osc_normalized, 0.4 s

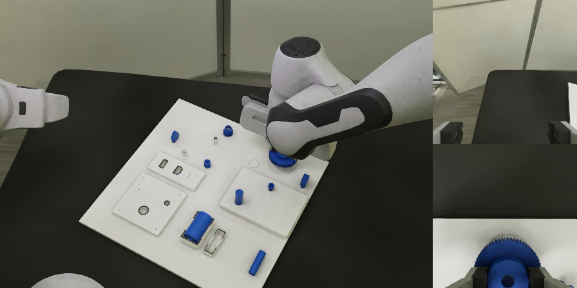R 572 -18 47, -3 0 -100, -40 -92 2, 33. L 518 482 209, 71 0 -71, -1 -100 0, 76. Camera -125 64 955, 61 5 -79, 9 -100 0

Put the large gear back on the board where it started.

[-0.003, 0.000, -0.052, 0.004, -0.003, 0.001, 0.60, 0.000, 0.000, 0.000, 0.000, 0.000, 0.000, -1.00]
